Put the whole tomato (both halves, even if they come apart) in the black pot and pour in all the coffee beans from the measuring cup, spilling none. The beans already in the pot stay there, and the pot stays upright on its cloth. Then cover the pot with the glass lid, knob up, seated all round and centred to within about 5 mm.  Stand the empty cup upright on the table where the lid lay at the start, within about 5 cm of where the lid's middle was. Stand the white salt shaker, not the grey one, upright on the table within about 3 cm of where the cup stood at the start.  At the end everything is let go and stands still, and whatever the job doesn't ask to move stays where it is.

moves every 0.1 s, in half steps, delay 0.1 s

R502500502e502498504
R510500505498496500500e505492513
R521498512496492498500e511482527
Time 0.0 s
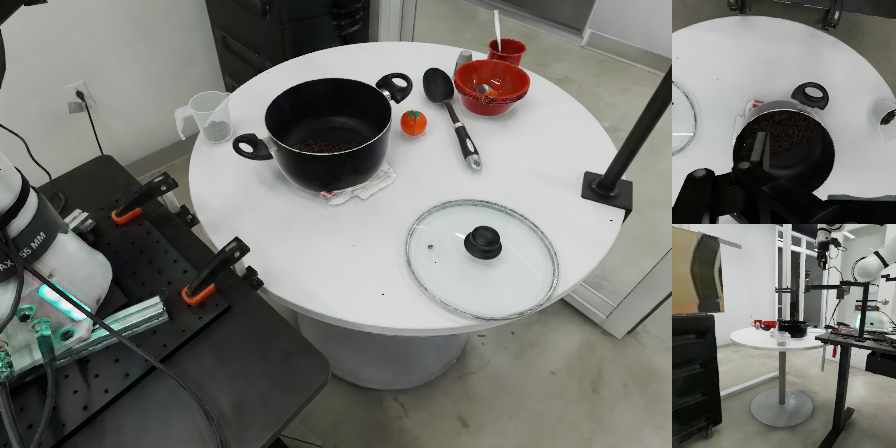C549 R452522379497600502419496559088e375459287

R536498522492486495500e520470546
R557496534488482495500e530458569
R576496541484476494500e541448592
R594502551482470494500e555442614
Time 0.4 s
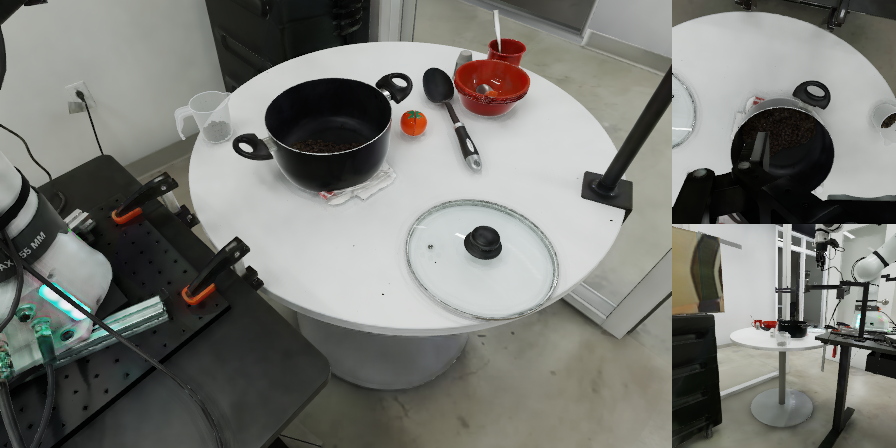C549 R454522381498600499416499554088e377456291

R607510560480464496500e572440629
R618520572480458500500e591442641
R625532580480454504500e610450649
R632546591481450508500e632460653
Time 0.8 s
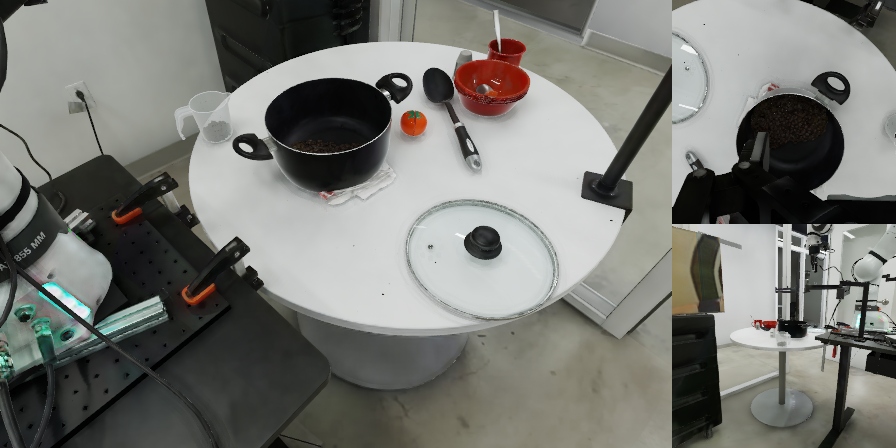C549 R466525389501600491408504539088e385449306

R639562598483446512500e650474653
R643580604486442517500e669492647
R644598608492438521500e684510638
R644612610498438524500e695532625
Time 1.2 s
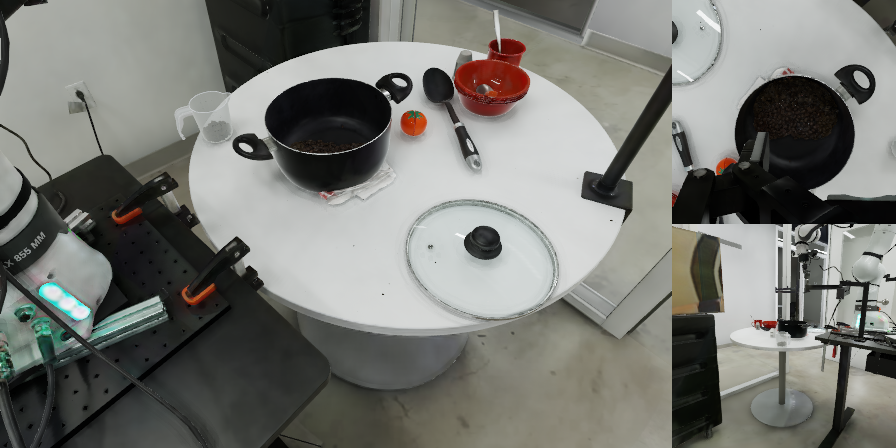C549 R483534401499599483401501513088e403445325

R642626608503438526500e702554612
R639638606511438529500e706574594
R635644603519440532500e708594572
R631648599527444533500e706612552
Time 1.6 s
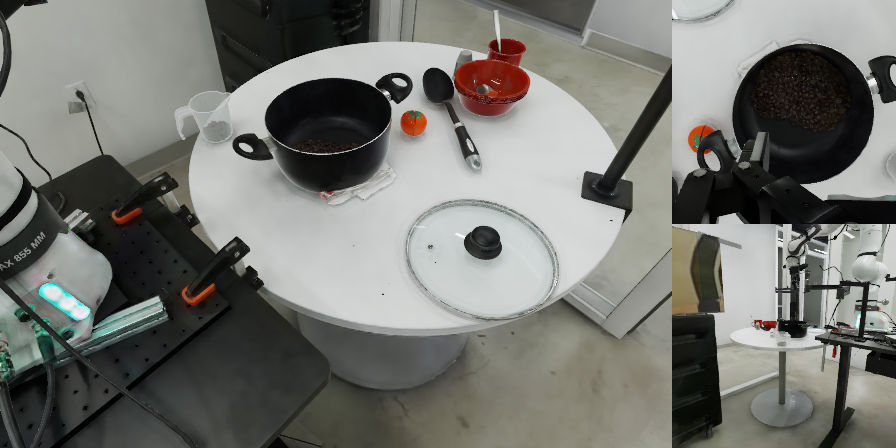C549 R500554414491598482402488482088e429451340

R628648593535448531500e698630533
R622648586540454528500e686642514
R619644576546460526500e671654498
R616636567548466523500e654662485
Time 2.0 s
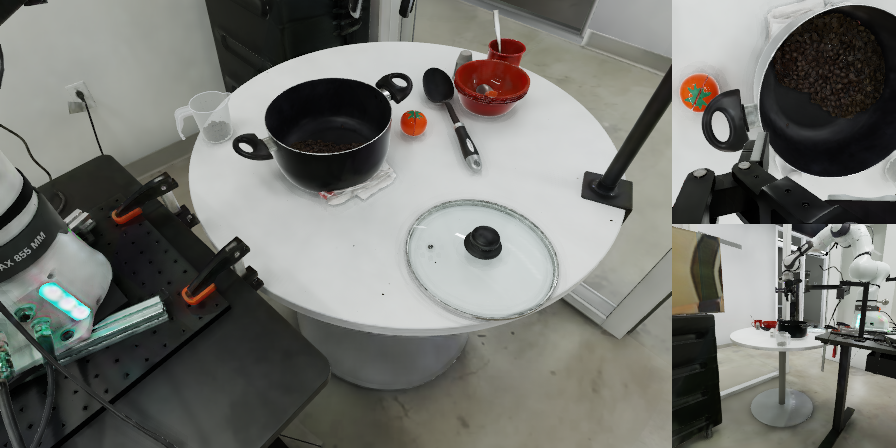C549 R515577425479598493413478456088e455467345

R615630555550472521500e635666475
R612620545553478517500e618666467
R609612535551482513500e598662463
R602604524549488509500e578654461
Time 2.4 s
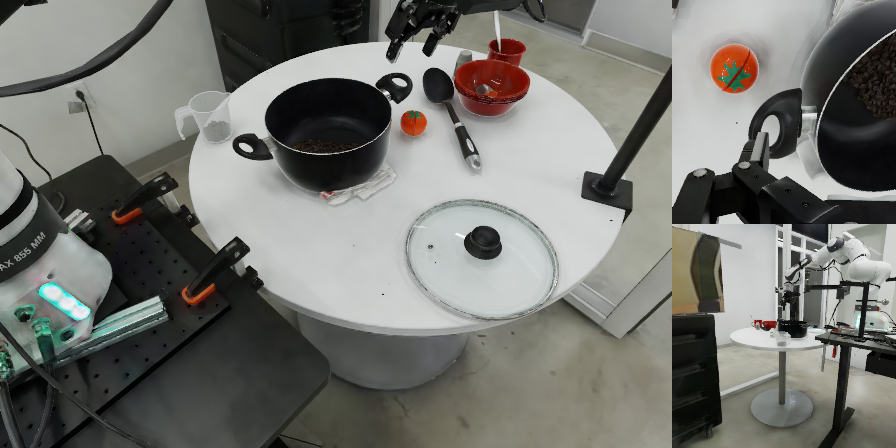C549 R527594430469595508422480441088e472485343

R597594515546492504500e562644462
R588582508542496502500e548630464
R578570505536498499500e535614469
R566556502530500499500e524596476
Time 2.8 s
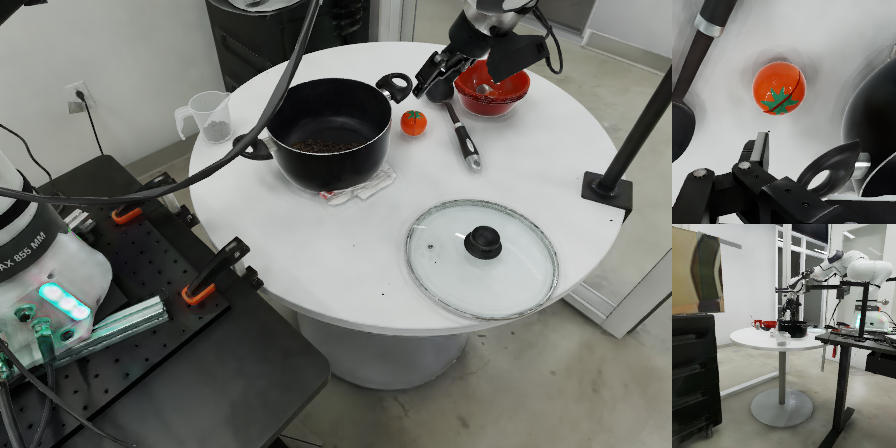C549 R540611430464589528425490434088e483505336

R554542503524500498500e516576483
R542526506518500496500e509554491
R531512509513498495500e504534498
R521502510507498495500
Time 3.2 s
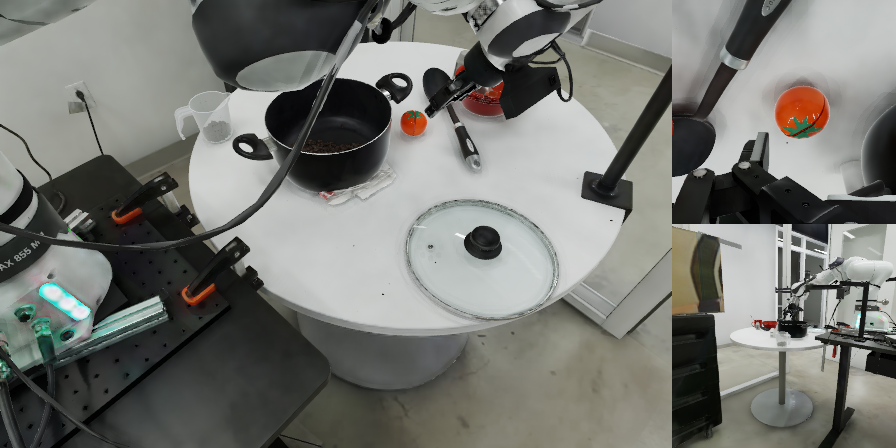C549 R546618428463585537425496434088e486515332

R517498508505498494500
R516496506503498494500
R514498505
R514498503
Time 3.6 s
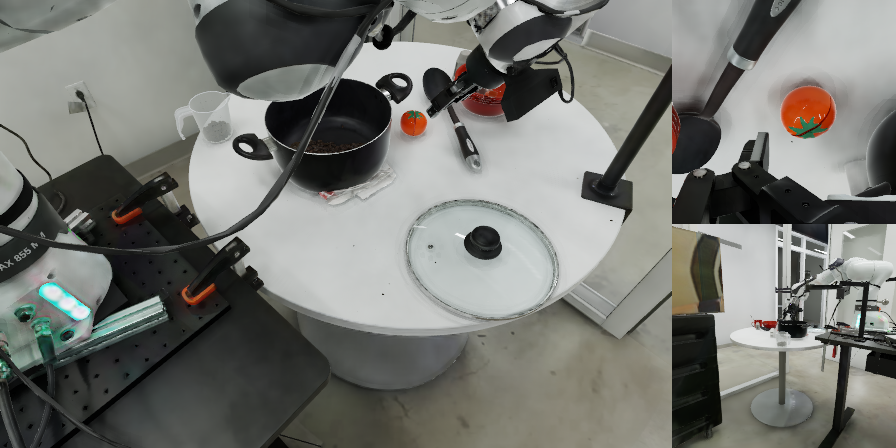C549 R547618429463584539425498434088e486517332

R512500503
R508502503
R504502502
hold
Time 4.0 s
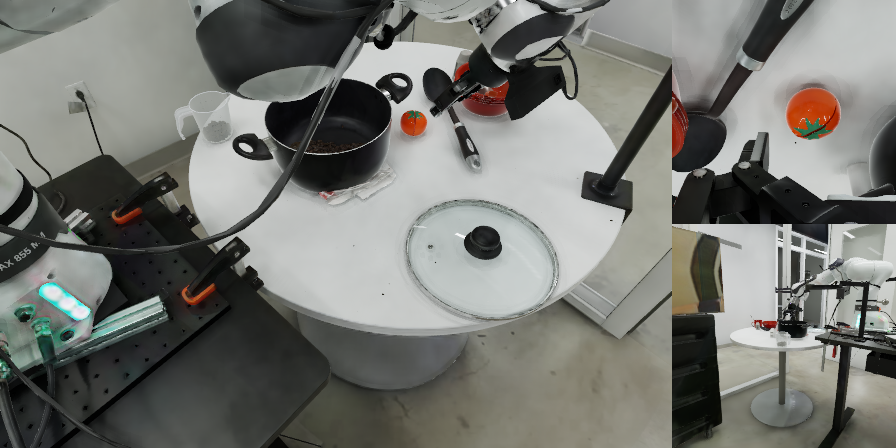C549 R548618429465585539425500434088e486517332

hold
hold
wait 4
R495510506504500504488
R491520511507500507488
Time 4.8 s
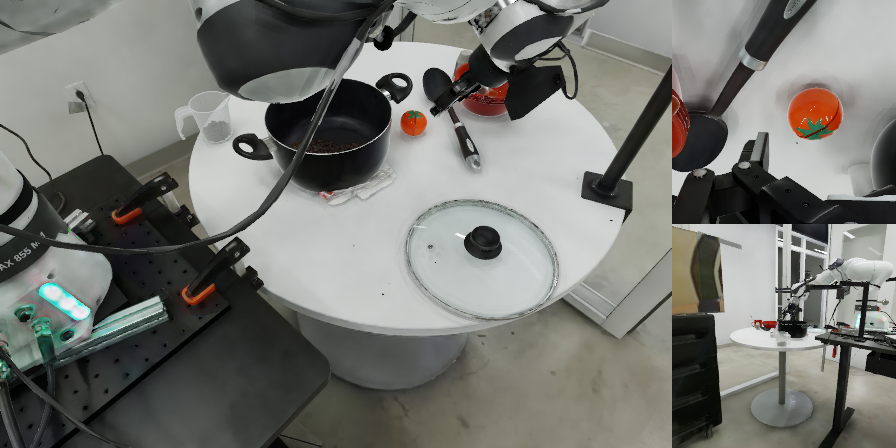C549 R549618430465585540425500433087e486518333

R479542526515502513490
R468560539522502520500
R470554539520504520500
R468560543520504518500
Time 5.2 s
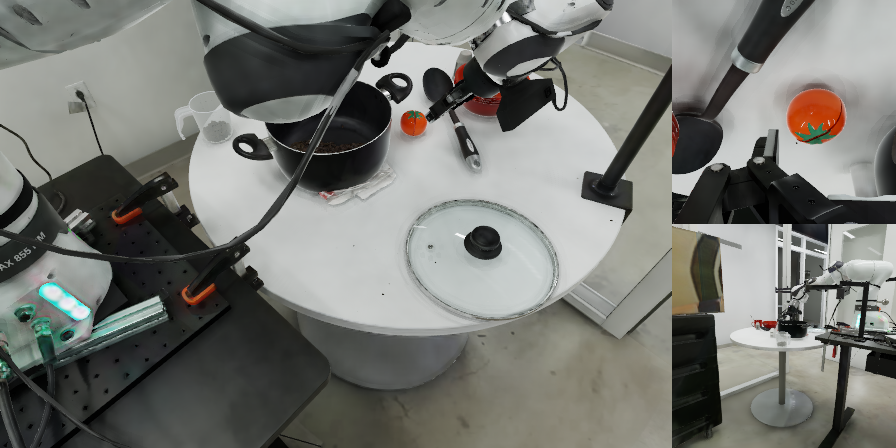C549 R546623432462582543425500433076e486522333

R470554545519502516500
R476540542515502511500
R480534540511502509500
R482526536507502507500
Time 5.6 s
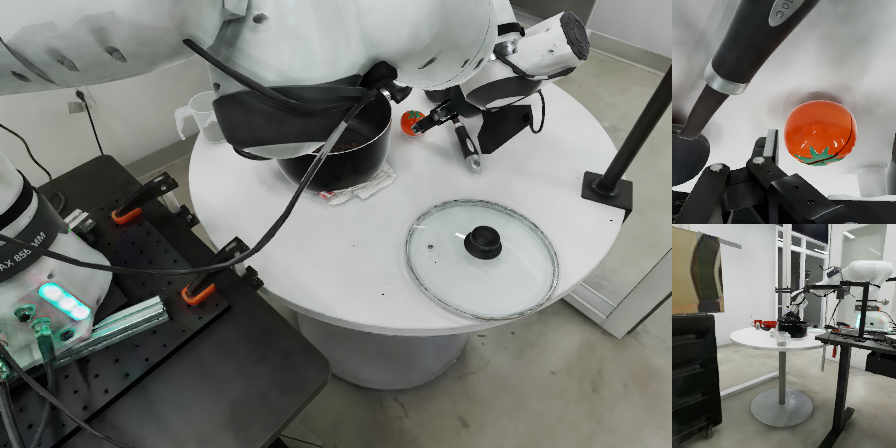C549 R541633437457576549425500434076e486532335

R485522533506502505500e493514531
R489512527e493502527
R492512519
R495512514
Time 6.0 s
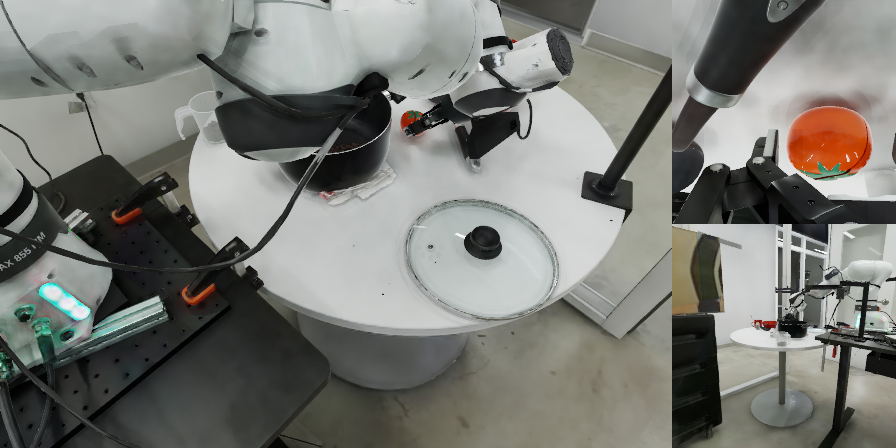C549 R538637442455573551424499435076e484536339

R495512512
R495512510
R495512510
R495512510
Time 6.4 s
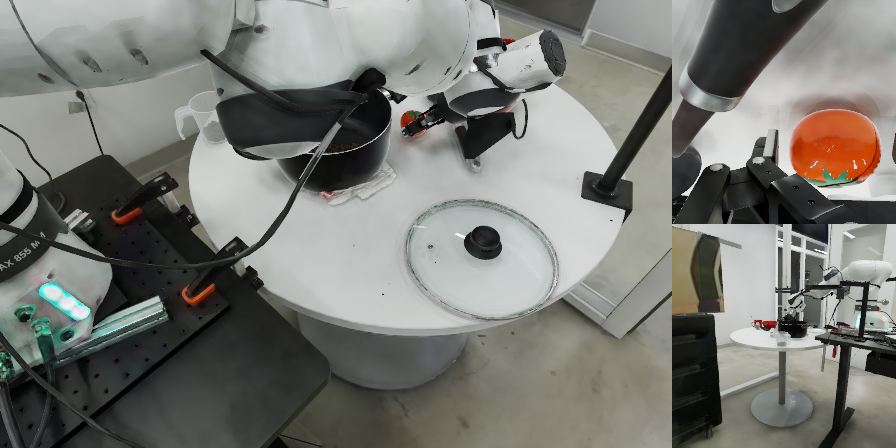C549 R537639444455573551425499434076e484537341

R495514510e496494520
R495510508e496492520
R500506504
hold
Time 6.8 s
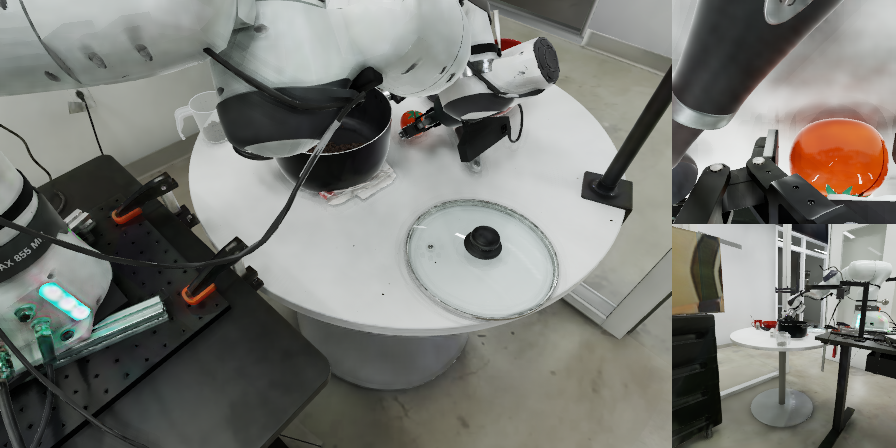C549 R536641445455573552424500435076e483538343

R504492498
R502492496498500500460
R501492494498500500460
R501494494498500500460
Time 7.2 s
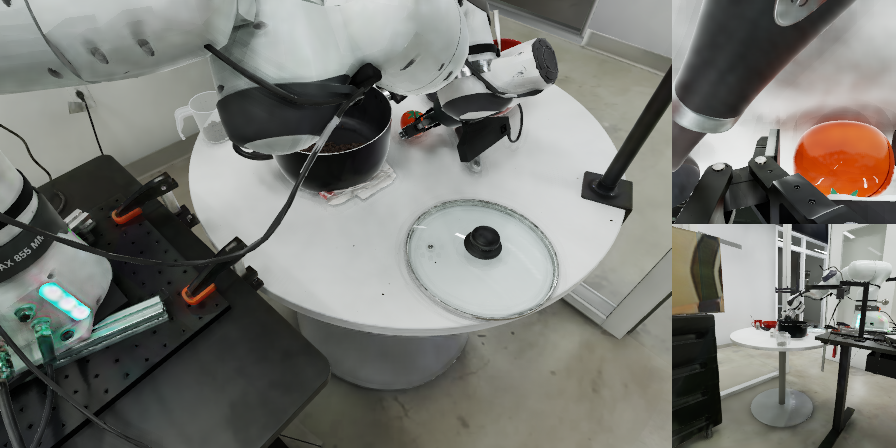C549 R536642445455573552424500435069e483538344

R498492496498498500460
R496494498498498500460
R494496497500498500460
R492498497500498500460
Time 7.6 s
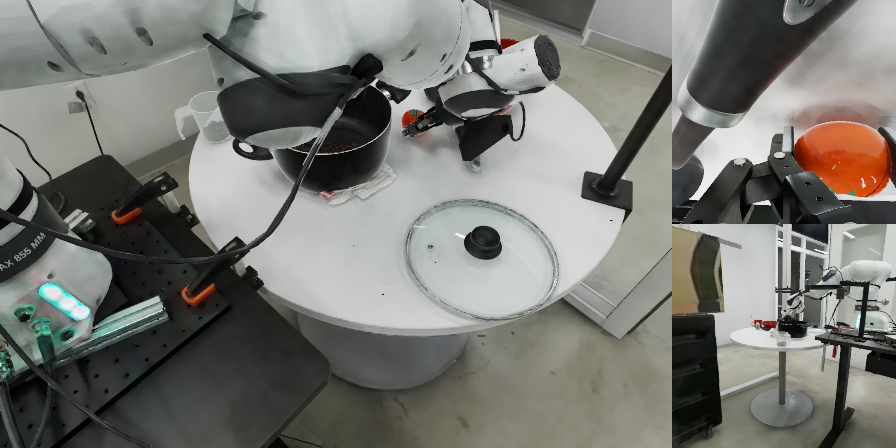C549 R537641445456573552424500435057e483537345

R492500497
R494500497
hold
hold
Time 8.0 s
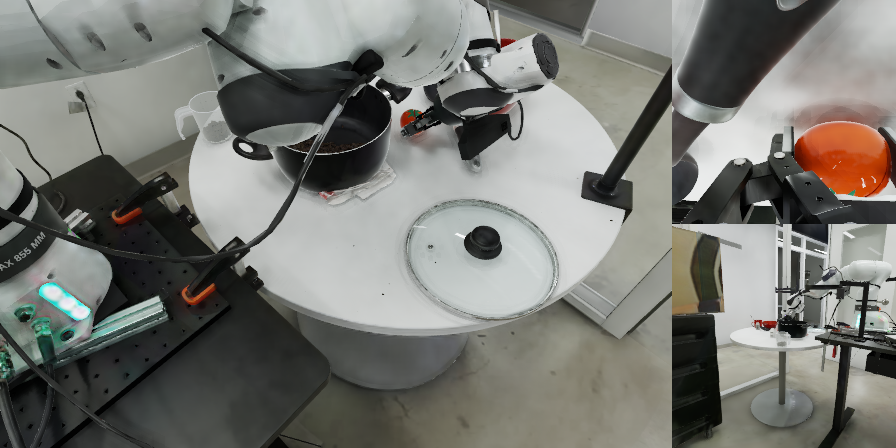C549 R536641445455574551425500434057e483536345

hold
hold
hold
hold
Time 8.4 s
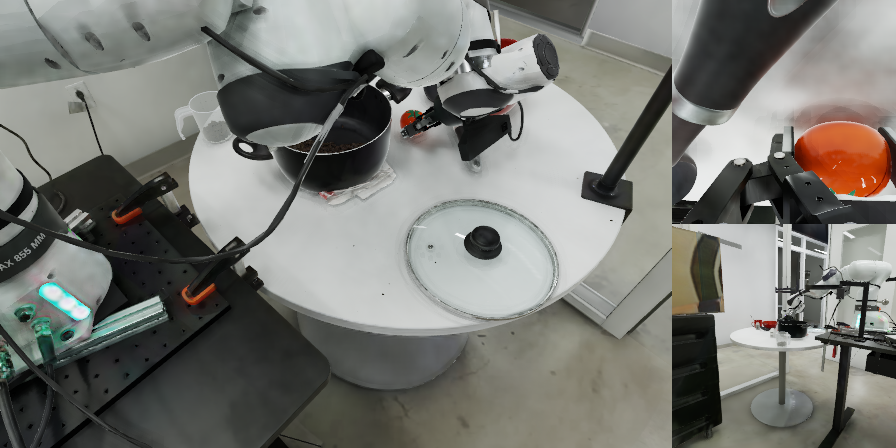C549 R536641445455574551425500434057e483536344

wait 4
R504494498
R507488495
R516474483
R523462472
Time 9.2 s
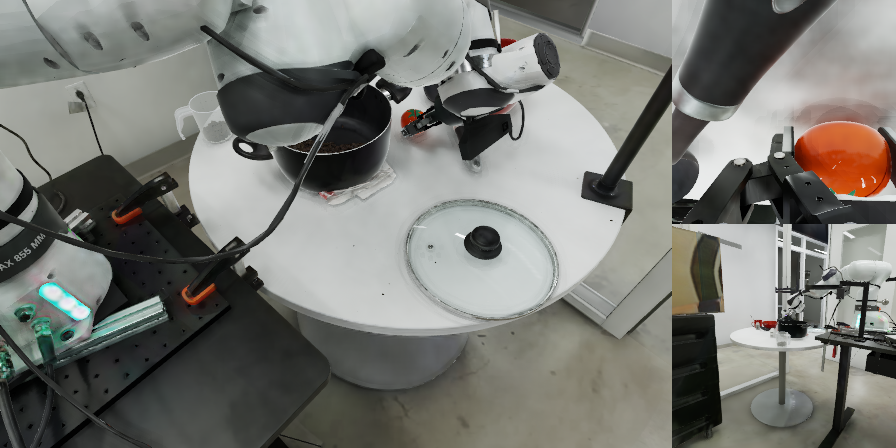C549 R536640445456573551424500435057e483535343

R532442457
R537426445
R530408443496494502490
R520396442494490497490
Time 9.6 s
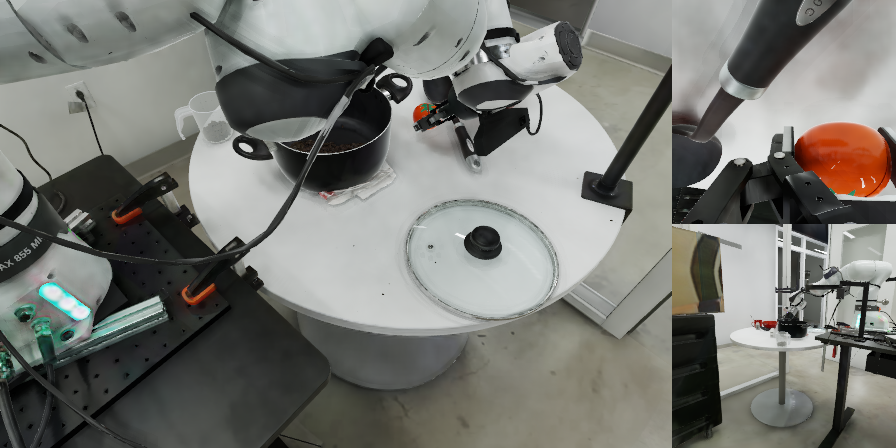C549 R543633440458574553423502436057e485531340

R499382452489482491490
R480372458483476484490
R451376463478470478490
R427382463473464471490
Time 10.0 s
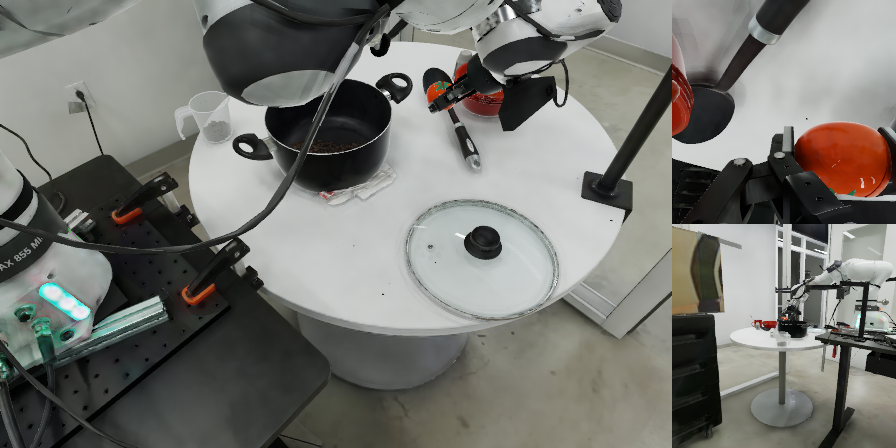C549 R547619435460576550426505433057e486520336

R407412461471466469490e455330484
R400438458473470469490e447340487
R408462457475476471490
R410484451477478472490
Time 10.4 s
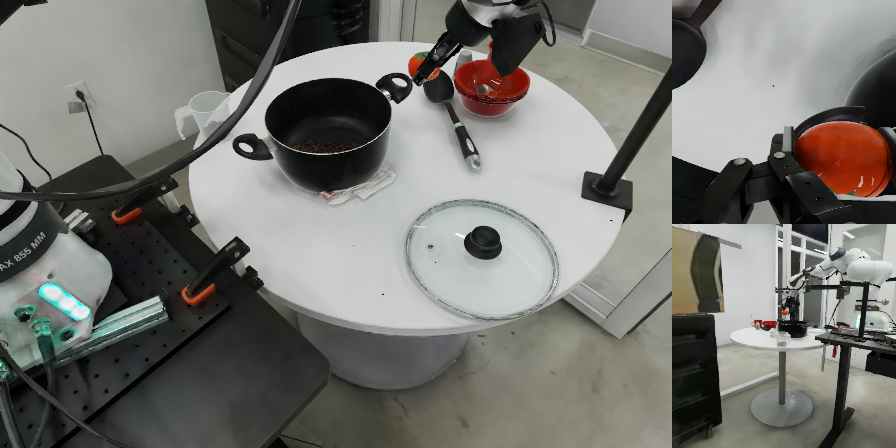C549 R535602434464586535441507420057e481498333

R412494449477480472490
R410498453479480470490
R433496463482486476490
R433492467482488476490
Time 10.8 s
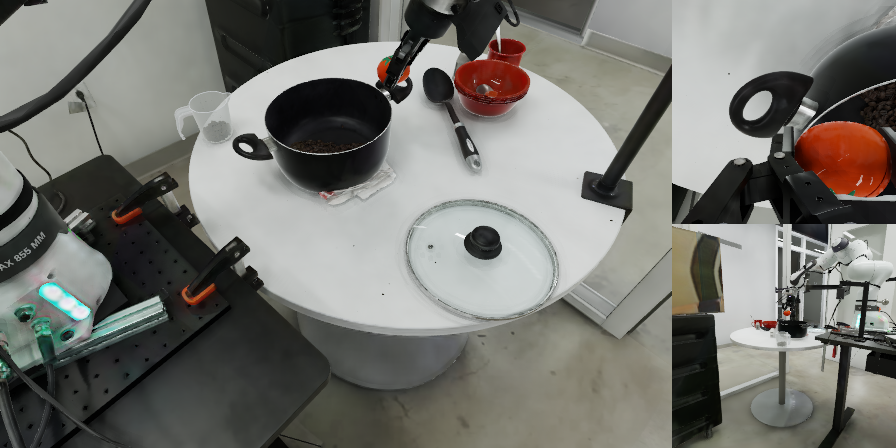C549 R522602430470592525450507413057e475485333

R433492469482486474490
R424494471483484470490
R444492481486488475490
R443498485486488475490
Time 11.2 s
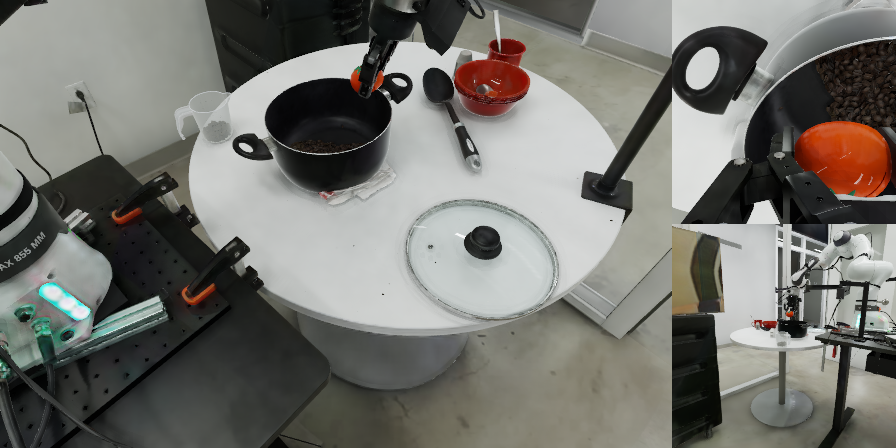C549 R509604425477596515460505408057e468475333

R443506487485486472490
R441514488485484470490
R442532492485484470490
R450546497487486473490
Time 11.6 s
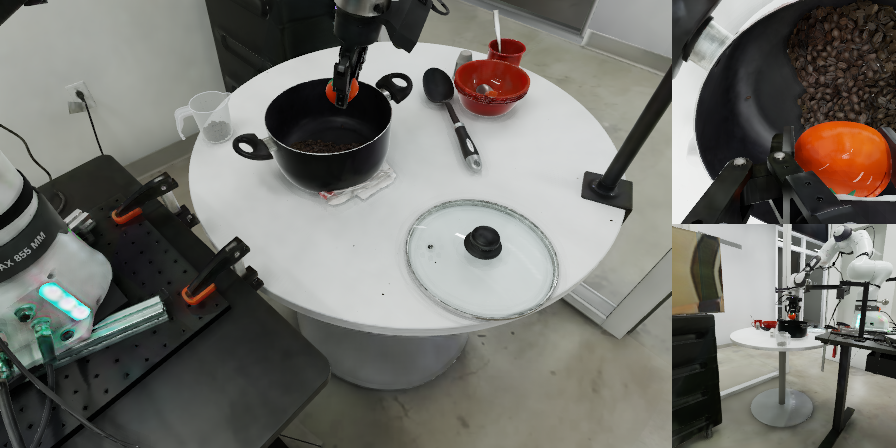C549 R498607421486599507469502405057e462470337

R462550500490488475490
R477562506494492479490
R491568511496494484490
R498568518497496488490
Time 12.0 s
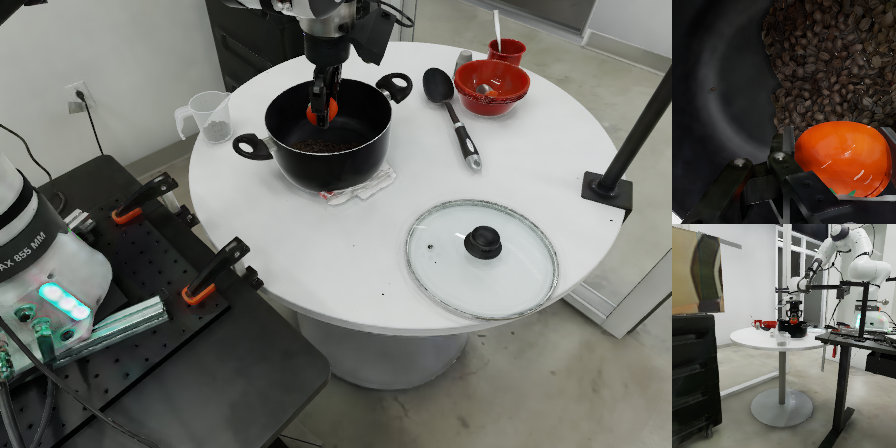C549 R490616418495600500476499403057e460469343

R504560524501498490490
R507556531503500494490
R511550533503502494490
R515546536
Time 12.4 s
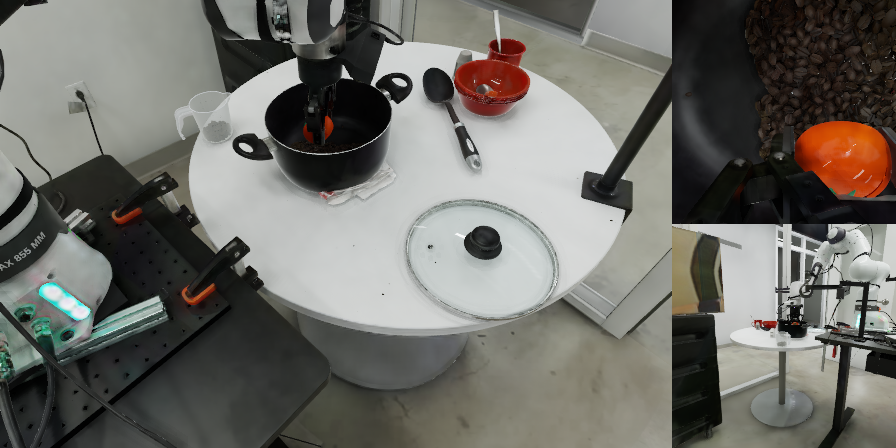C549 R488624416498600498478498403057e461472347

R516542538505502494490
R518538540
R516534538
R516532538
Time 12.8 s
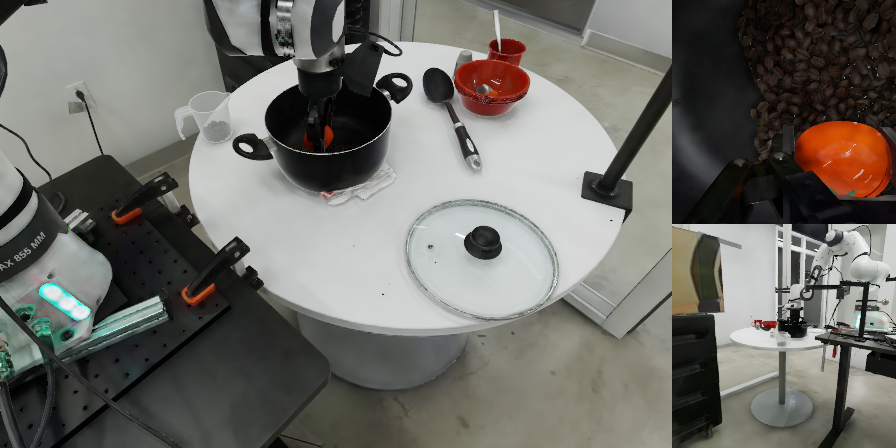C549 R488629416498600499477498403057e462475349

R516530538
R516530538
R516526538
R516520538
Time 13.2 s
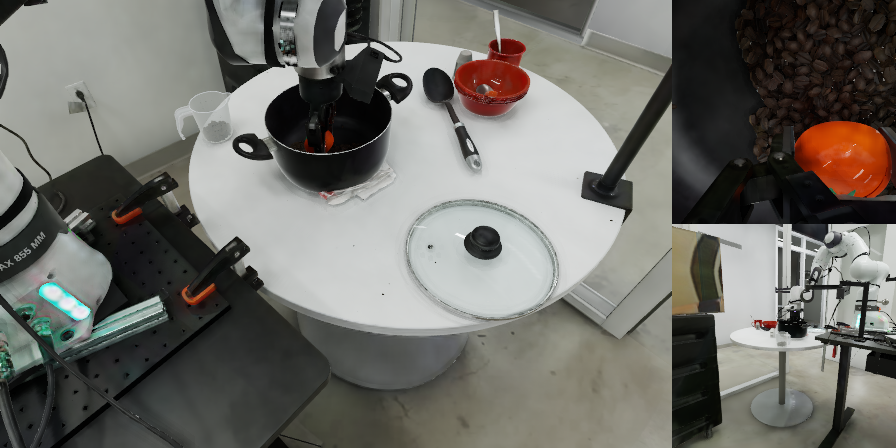C549 R488632416498600499477499403057e464477351

R517516536
R517512536
R515512536
R515512536
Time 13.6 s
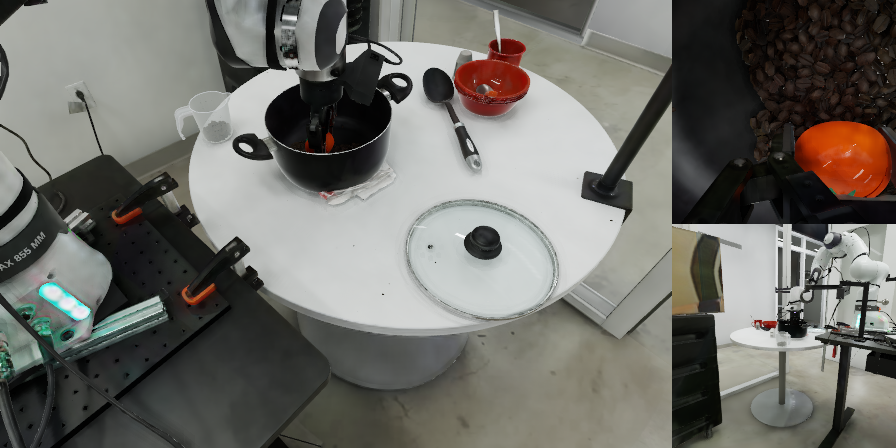C549 R488633416498600499477499403057e464478351

R511512531
R508510521
R507506511
R506502503
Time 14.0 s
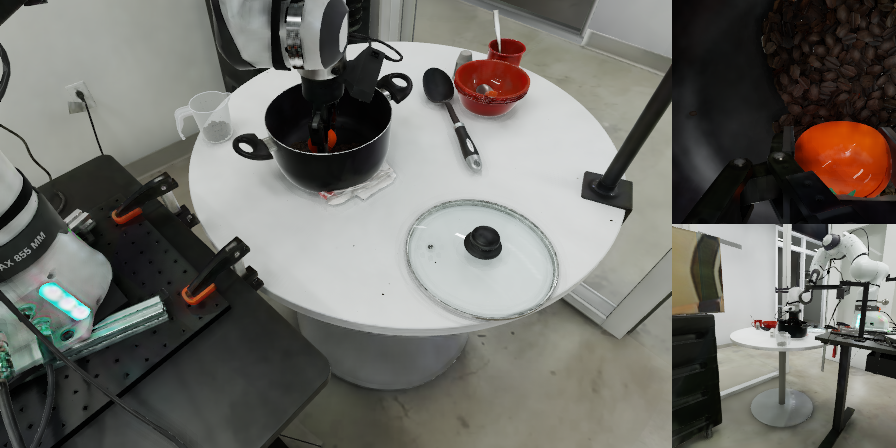C549 R489634420500600500477500403057e465480353

R502498498
R500496496
R498494496
R498494496
R498496496
R498496496
R498496496
R498496496
R498496496
R498496496
R498496496
R498496496
R496494498
R496494498
R498496500
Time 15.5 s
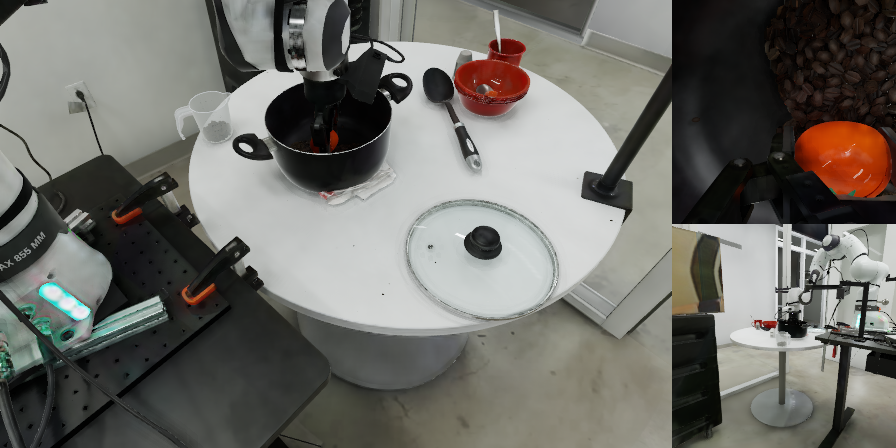C549 R490635421500600500477500403057e465481353

hold
hold
hold
hold
R498500502500500502523
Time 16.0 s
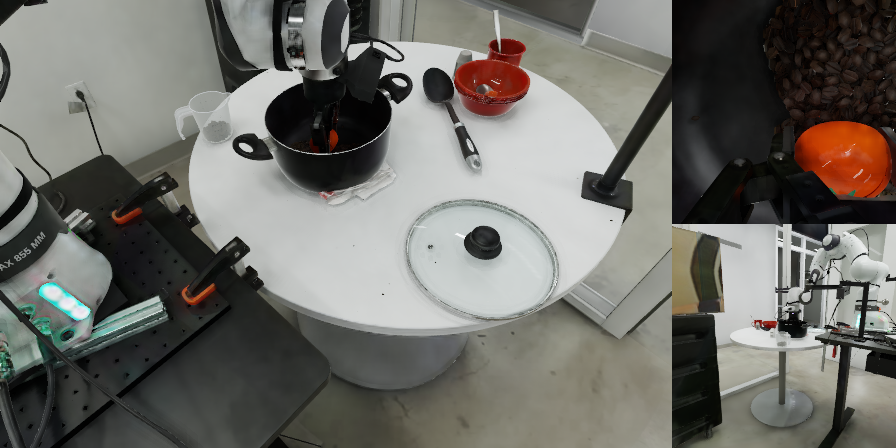C549 R490634420500600500477500403057e465480353

R498500502500500502523
R498500500500500502523
R500502498498500502516
R500502498498500502507
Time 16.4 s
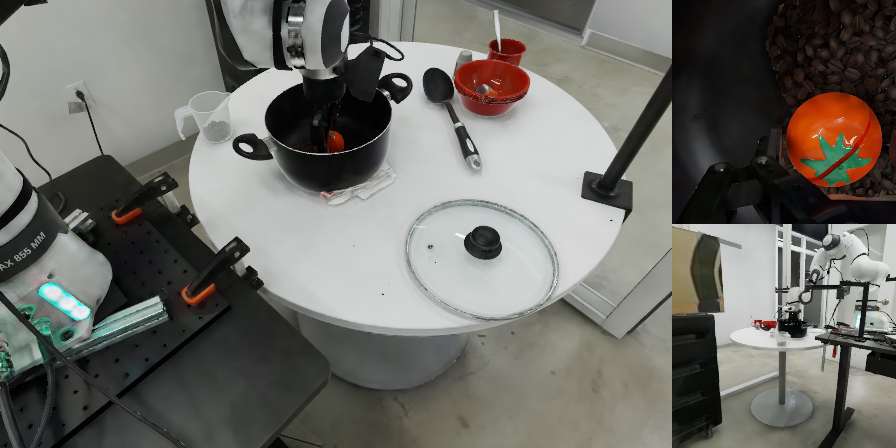C549 R490634421500600501477501403077e465480353

hold
hold
hold
hold
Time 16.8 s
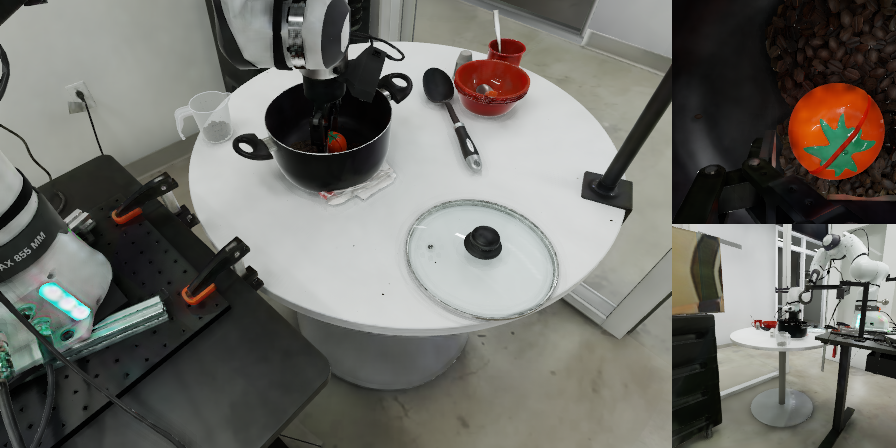C549 R490634421500600501476501403080e465480353

hold
hold
hold
R502492502
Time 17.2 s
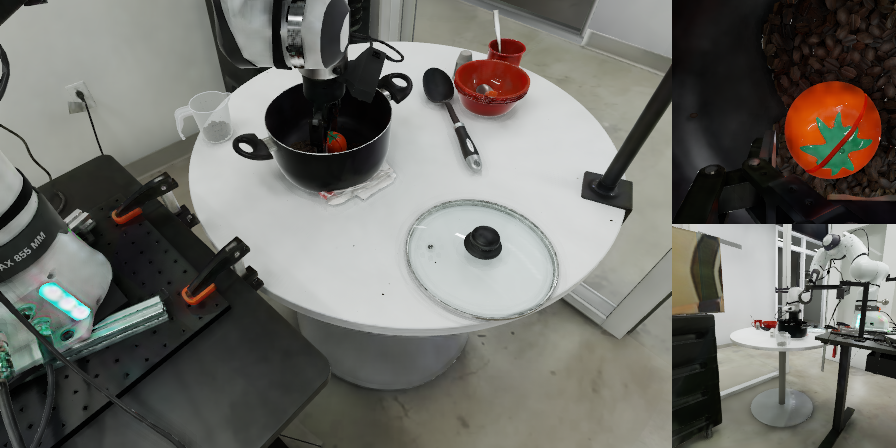C549 R490634420499600500477500403080e465480353

R504484502
R504456502
R504430500
R500396500500498498500
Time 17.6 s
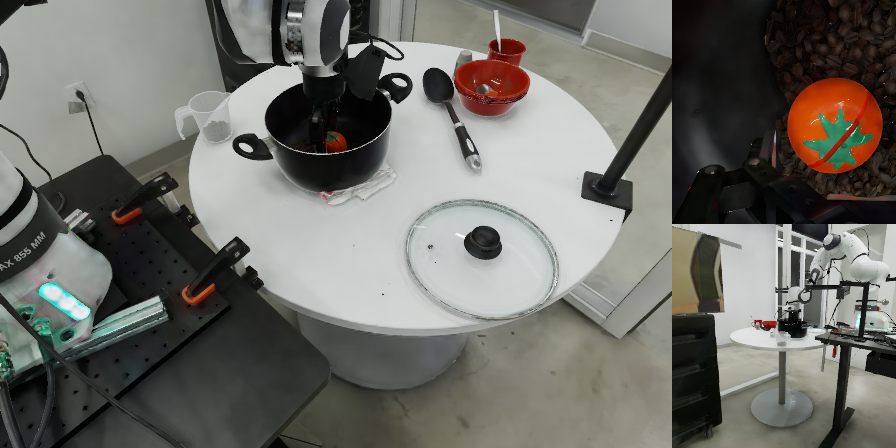C549 R490632421498600500477500403080e465479351

R492372495498496496500
R466370495498488498508
R444378495496482498508
R422410497496476500507
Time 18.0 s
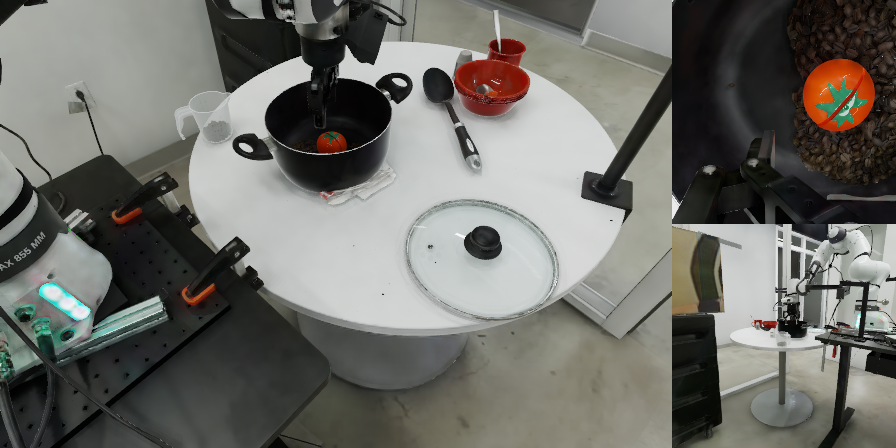C549 R489616424497600501479501402085e460471346

R410438499496472500500
R412462500498472502500
R411478504498472502500
R413486506498472502500
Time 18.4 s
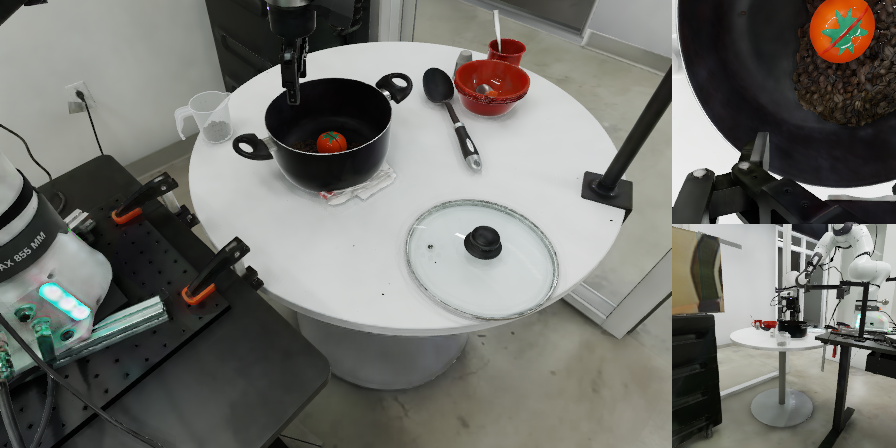C549 R475607427496600500493499400088e453464344

R413490510498472502500
R439492506498478500500
R439494510498478500500
R434498514500476500500
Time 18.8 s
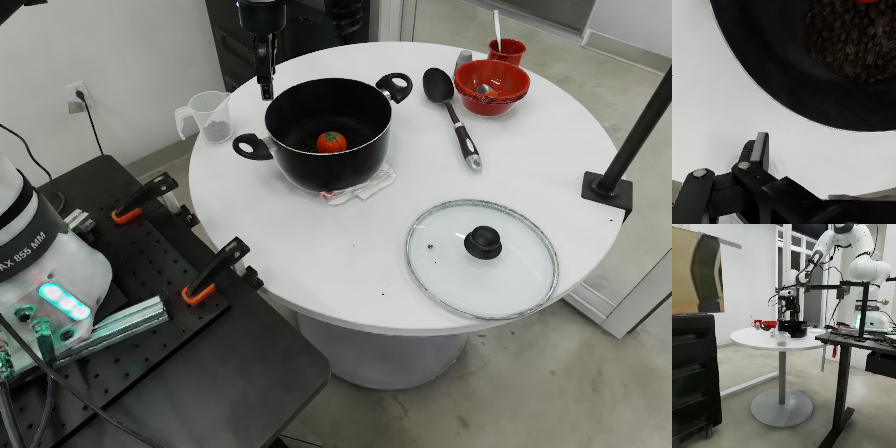C549 R463606429493600498507499400088e451463345

R420502518500472500500
R436502514500478500500
R434510518500478500500
R434516520500476502500
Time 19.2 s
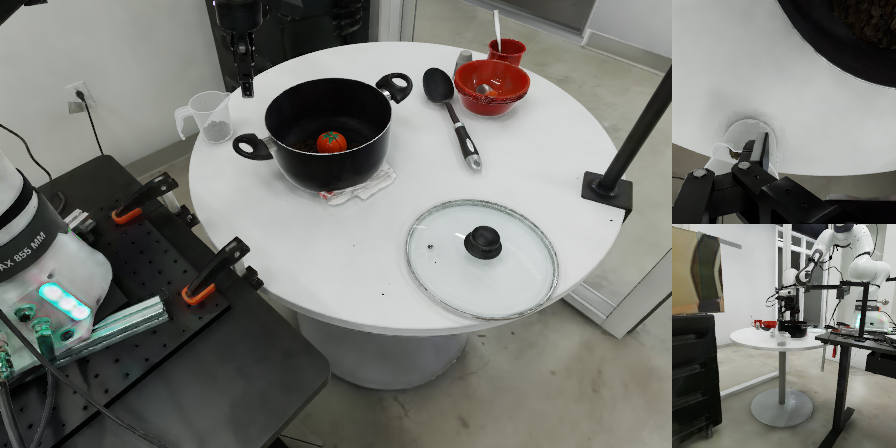C549 R452606431491600497519499402088e449462348

R423524525500472502500
R440522520500478502500
R435526524500476502500
R437530526500476502500
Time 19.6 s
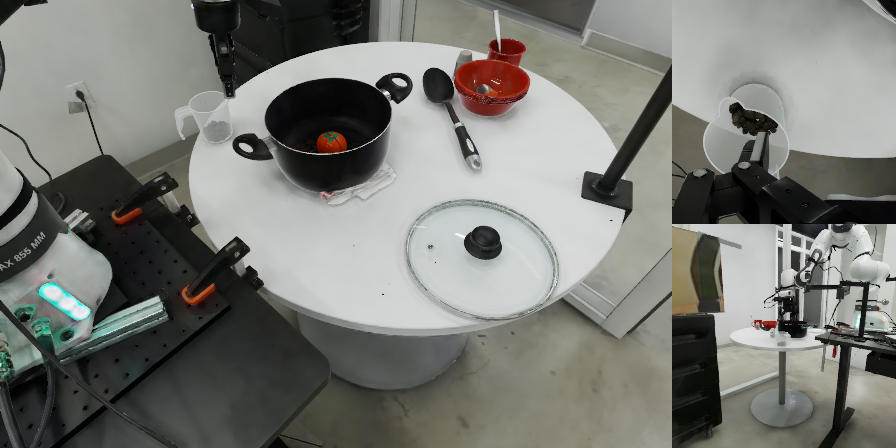C549 R441608433490599495531499405088e449464351

R435532528500474502500
R445528529500478502500
R455528528502482502500
R467526527502484500500
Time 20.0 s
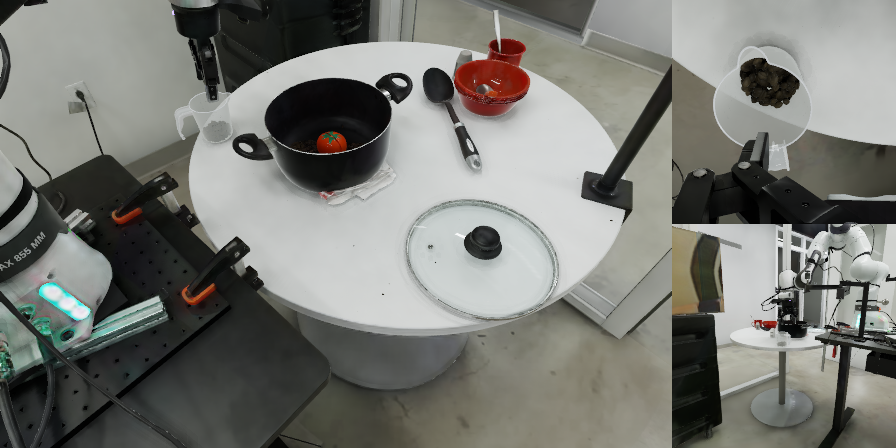C549 R431611435489599494542499409088e449466355

R474524524502486500500
R480524522500488500500
R484522521500490500500
R488520519500492498500
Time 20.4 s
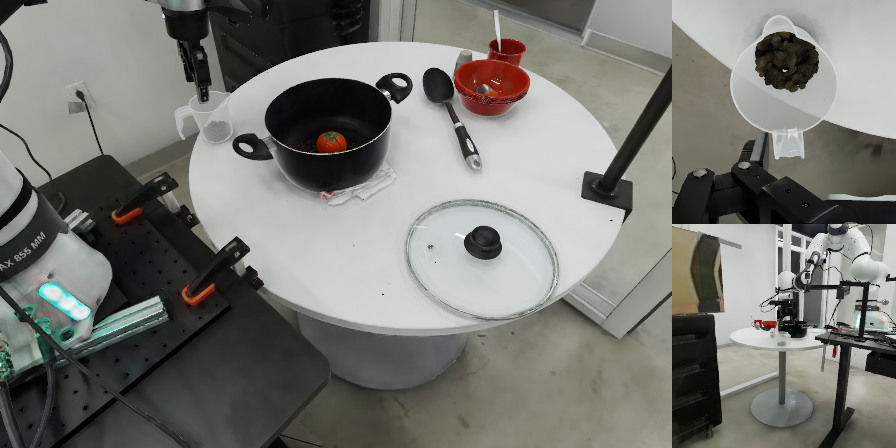C549 R425613437487599493548500412088e450468358

R490520519502492498500
R490520517502492498500
R490520517502492498500
R494518518502494498500
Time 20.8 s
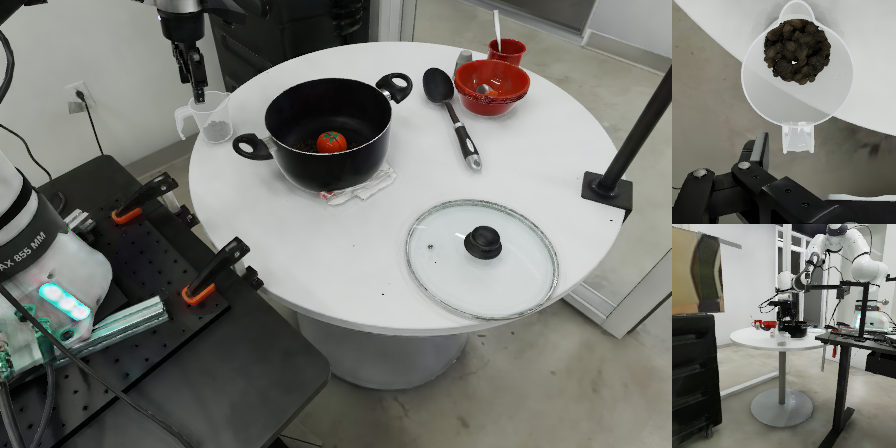C549 R423614437487599492551500414088e450470359

R500516516
R505514515
R507514513
R507514513
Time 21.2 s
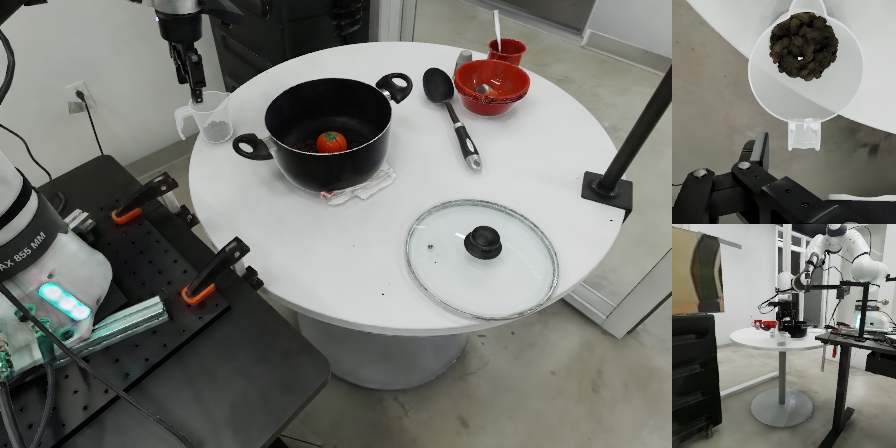C549 R421614438486599492552500414088e451470360

R507514513
R505512513
R501508510
R499504506
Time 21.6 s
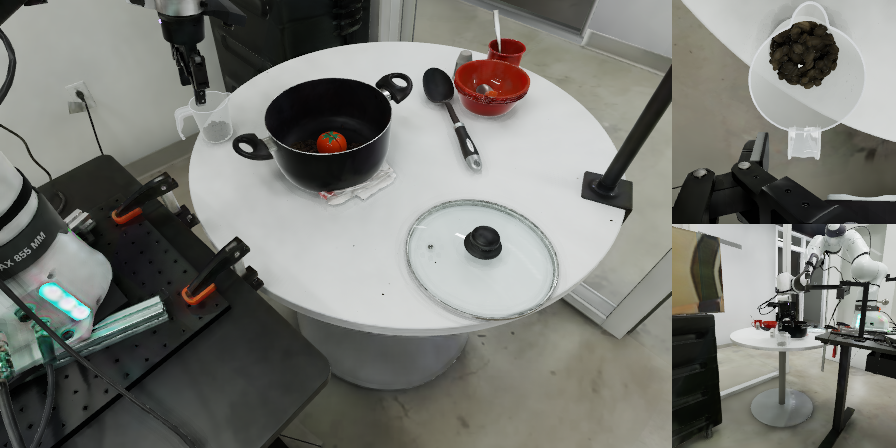C549 R422616439488599492553500415088e451471361

hold
hold
hold
hold
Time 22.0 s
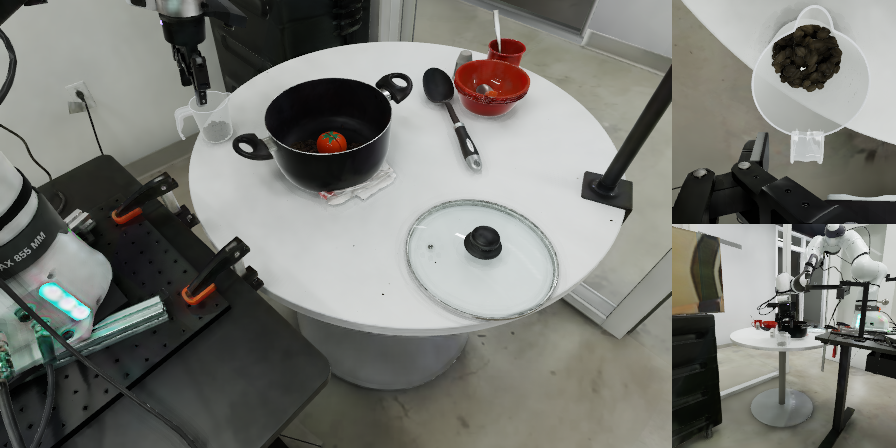C549 R422616439488599492553500415088e451472362

R488510499
R478522498500498500500
R460546494
R447564491500496500500
